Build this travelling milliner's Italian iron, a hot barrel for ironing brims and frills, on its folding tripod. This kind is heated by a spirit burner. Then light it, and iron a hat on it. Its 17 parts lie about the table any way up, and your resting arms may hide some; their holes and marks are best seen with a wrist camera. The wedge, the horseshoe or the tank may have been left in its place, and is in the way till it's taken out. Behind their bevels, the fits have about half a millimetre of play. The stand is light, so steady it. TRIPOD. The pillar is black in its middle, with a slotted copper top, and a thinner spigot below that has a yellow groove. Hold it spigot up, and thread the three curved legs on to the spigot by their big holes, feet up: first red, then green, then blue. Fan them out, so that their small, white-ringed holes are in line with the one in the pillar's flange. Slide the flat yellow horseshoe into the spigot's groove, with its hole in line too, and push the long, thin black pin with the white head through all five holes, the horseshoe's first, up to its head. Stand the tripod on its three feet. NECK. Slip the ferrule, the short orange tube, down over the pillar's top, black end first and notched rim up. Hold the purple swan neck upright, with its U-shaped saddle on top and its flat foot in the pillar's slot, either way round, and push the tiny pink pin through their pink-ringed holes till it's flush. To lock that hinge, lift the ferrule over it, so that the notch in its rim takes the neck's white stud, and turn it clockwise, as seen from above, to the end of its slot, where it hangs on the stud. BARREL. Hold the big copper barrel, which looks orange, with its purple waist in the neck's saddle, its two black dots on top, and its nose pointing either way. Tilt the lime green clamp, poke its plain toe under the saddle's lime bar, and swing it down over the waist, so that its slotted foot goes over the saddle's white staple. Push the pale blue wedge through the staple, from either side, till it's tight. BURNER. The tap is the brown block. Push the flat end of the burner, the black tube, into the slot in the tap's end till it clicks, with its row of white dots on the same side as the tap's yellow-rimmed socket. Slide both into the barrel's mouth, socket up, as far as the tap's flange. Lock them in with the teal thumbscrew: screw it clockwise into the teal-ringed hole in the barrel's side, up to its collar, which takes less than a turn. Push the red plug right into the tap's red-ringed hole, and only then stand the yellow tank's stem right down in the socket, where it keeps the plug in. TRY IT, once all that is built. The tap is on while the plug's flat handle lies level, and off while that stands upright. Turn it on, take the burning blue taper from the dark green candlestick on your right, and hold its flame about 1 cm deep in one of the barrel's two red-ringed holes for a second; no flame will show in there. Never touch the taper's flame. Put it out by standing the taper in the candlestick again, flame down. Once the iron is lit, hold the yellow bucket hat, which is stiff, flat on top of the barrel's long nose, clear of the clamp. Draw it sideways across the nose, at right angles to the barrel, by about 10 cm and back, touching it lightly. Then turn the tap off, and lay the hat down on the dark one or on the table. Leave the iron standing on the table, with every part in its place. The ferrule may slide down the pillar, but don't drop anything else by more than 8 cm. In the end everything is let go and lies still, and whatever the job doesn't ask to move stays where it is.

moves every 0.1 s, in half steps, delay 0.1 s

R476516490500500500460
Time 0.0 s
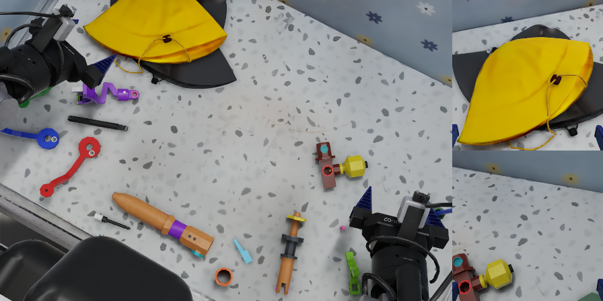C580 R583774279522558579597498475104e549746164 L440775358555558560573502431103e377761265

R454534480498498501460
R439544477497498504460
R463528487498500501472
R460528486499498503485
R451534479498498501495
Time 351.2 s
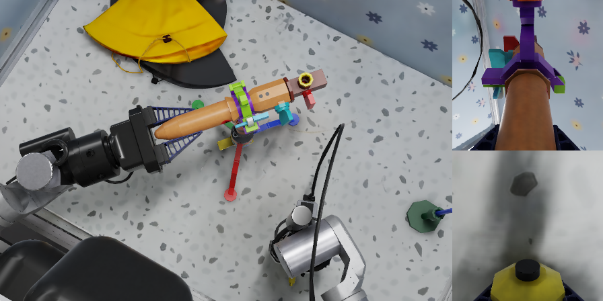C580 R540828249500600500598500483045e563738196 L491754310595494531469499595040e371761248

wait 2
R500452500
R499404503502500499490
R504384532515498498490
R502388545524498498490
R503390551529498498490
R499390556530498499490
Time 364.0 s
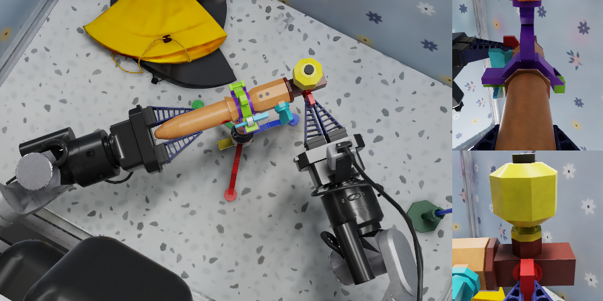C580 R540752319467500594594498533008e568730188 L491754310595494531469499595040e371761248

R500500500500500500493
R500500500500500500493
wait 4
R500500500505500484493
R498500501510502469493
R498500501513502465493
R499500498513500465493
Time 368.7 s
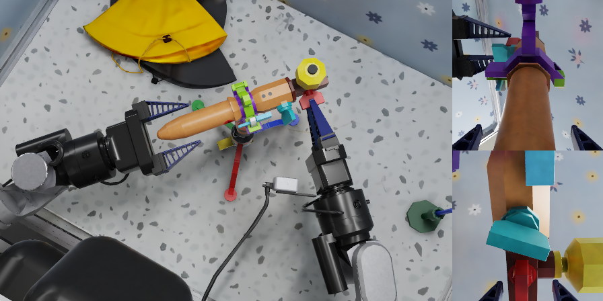C580 R540752316468500595500400499039e557745181 L488754308595494530469499595068e371760244

R518506455 L455504489
R523514471501506511500 L453504490
R530520472505510520500 L439504482
R538530469502512524500 L430508482
R524518482501508513500 L457506490
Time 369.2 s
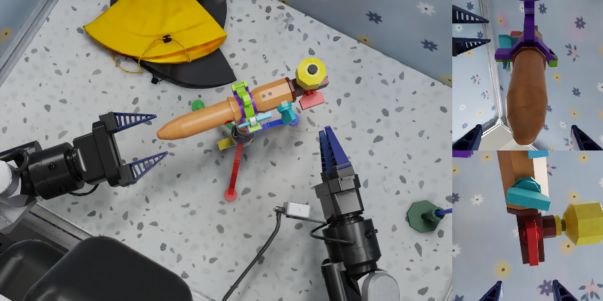C580 R547755305473495596511401498039e551748171 L473755303595494531469499595068e367755231

R526518481502510515500 L462518510507498508494
R535526473505512525500 L451530523513496515494
R534530474503510521500 L454532524512496516500
R536528475501512522500 L467536530513496518500
R541530470502514529500 L470544544517494522500
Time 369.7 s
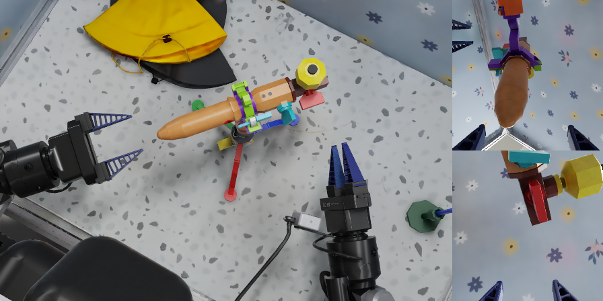C580 R554761300483488598529405493039e542754167 L462760306595500532468488594063e364752228

R532528475501510522500 L478532538514496517500
R532528475503510521500 L478532538514496517500
R541530470504514528500 L474542547519496521500
R532530475501512522500 L478532538514496517500
R532526475503510521500 L479532537514496517500
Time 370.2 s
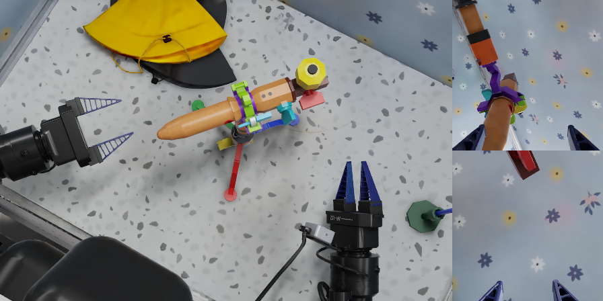C580 R563768293497483598549414486039e534758165 L456770316592511537468469590063e363753233

R541530470504512528500 L474540547519496521500
R532528475500512521500 L478532538514496517500
R532526475501512522500e474510499 L478532538514496517500
R541530470505514529500 L474540547517496522500
R532528475502510520500 L477532541514496517500
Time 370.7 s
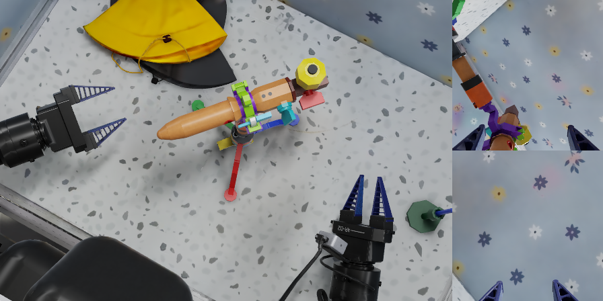C580 R572774287511480597565427478039e529760164 L451779326588521542473451583063e362753238

R531528473502510520500 L478530538514496517500
R540530468504514528500 L473540545519494521500
R532528475501510522500 L478530538514496517500
R532528475501510522500 L478532538513496515500
R540532468504514528500 L474540547519494521500
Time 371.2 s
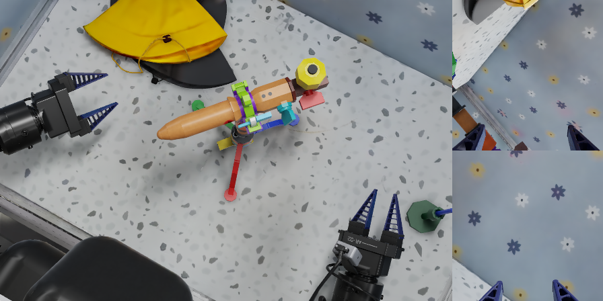C580 R580781280524481595576443469039e525761164 L445788336583529548479436574063e363754243

R531528473503510521500 L478532538514494517500
R532528475501510522500 L481530536514496517500
R540532468502514529500 L475542546517496522500
R529528474502510520500 L481532536512496516500
R529528474502510520500 L480532534513496515500
